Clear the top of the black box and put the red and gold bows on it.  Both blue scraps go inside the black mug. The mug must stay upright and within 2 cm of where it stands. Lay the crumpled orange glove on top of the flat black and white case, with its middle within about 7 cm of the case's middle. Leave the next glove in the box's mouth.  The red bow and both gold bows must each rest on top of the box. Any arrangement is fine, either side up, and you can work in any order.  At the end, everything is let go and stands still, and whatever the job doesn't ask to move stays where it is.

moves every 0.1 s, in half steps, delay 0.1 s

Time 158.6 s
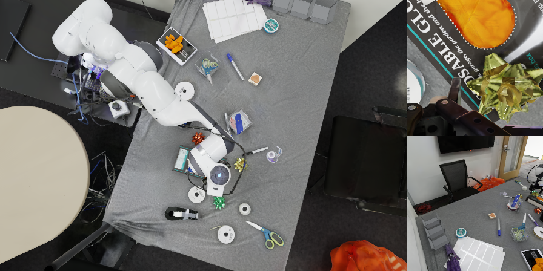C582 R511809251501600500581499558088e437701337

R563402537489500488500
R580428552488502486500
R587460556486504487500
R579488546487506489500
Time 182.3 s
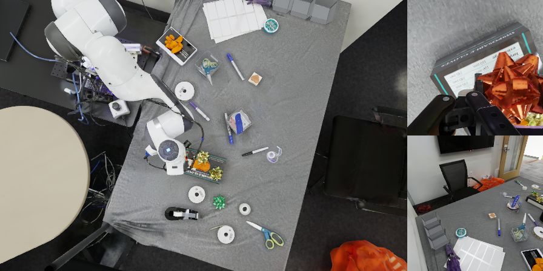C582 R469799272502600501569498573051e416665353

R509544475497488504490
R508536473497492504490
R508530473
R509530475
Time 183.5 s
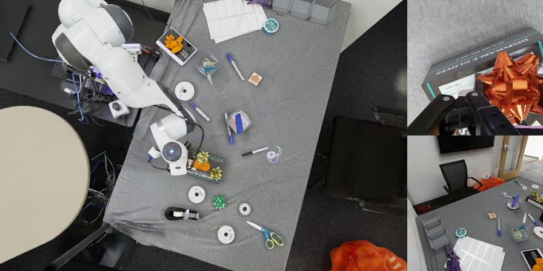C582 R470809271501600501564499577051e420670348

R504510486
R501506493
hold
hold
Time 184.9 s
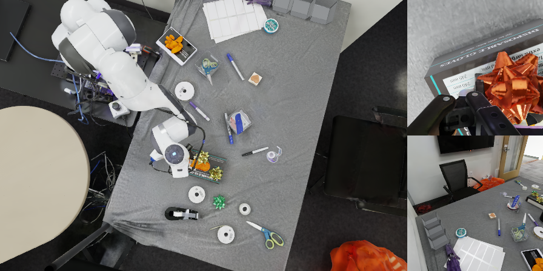C582 R471811268500600500564500577051e421672346

R497496504502500499538
R498496505502500499528
R498498505502500499519
R497500506502500499509
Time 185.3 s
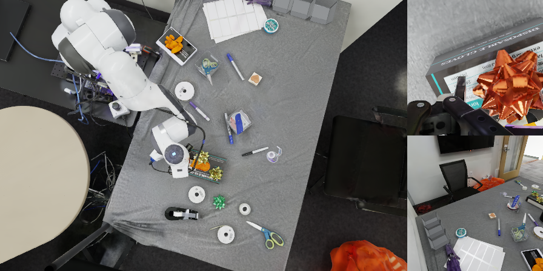C582 R471810268500600500564500577084e421672346

R497500506
R498500505
hold
hold
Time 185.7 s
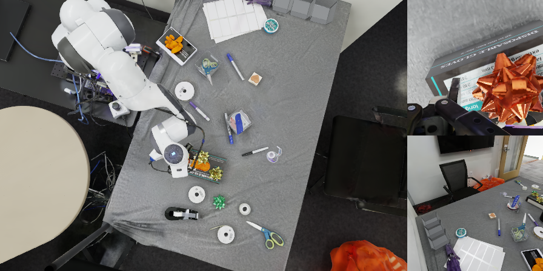C582 R470810269500600500564500577088e420671347

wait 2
R500462500
R500424500
R500382500
R497354499
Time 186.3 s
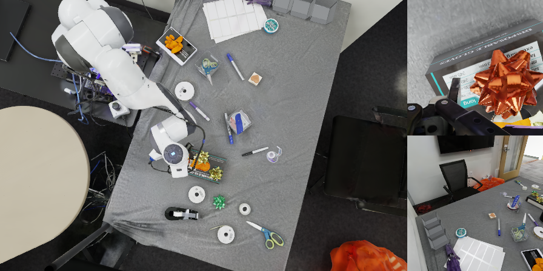C582 R471806269501600501564499577088e418669348

R495350498
R492356498
R492406498497500506500
R494452497497502506500
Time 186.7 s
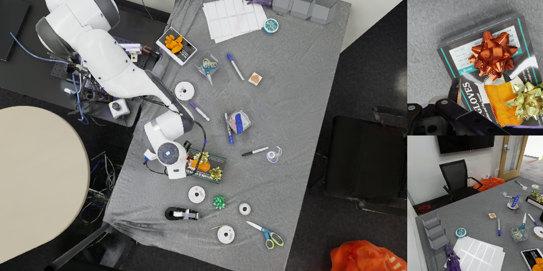C582 R471784269503600502563497578088e411661355

R497490495497502506500
R498510492497502506500
R498514492497502506500
R497512490497502506500
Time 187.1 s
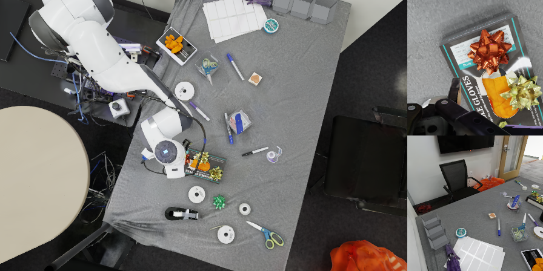C582 R471779270503600502563497578088e409659357

R500510491498502505500
R502508490
R504504491
R506500490
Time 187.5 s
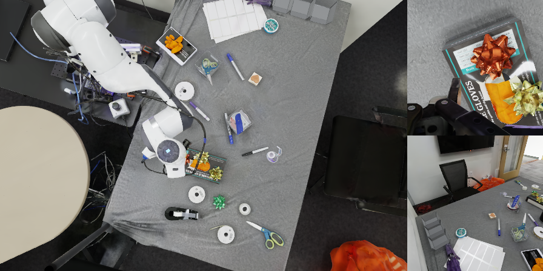C582 R470780270500600501564499577088e410659357

R506496490
R503496494
hold
hold
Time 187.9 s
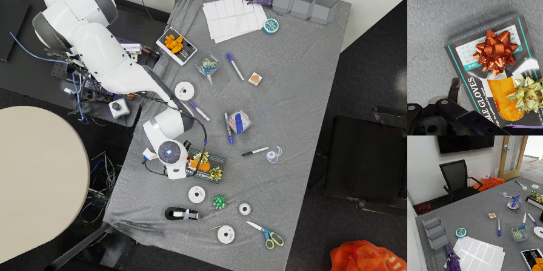C582 R471780269500600500564500577088e411660357

hold
hold
hold
hold
hold
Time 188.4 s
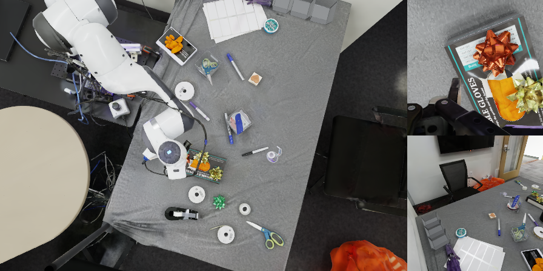C582 R471780269500600501564500577088e411660357

hold
hold
hold
hold
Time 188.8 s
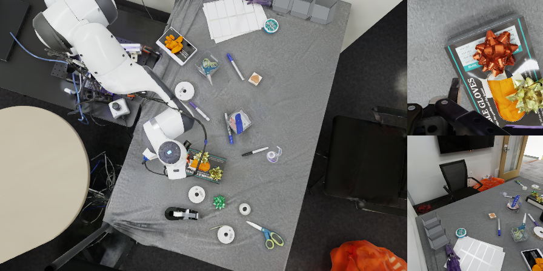C582 R471780269500600501564500577088e411660357

hold
hold
hold
hold
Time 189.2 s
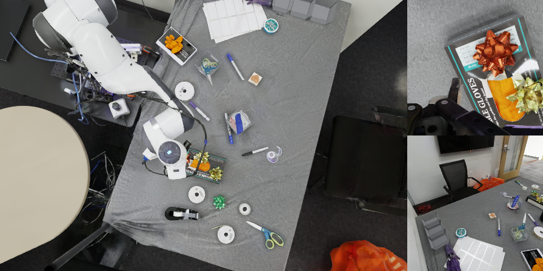C582 R471780269500600501564500577088e411660357

done
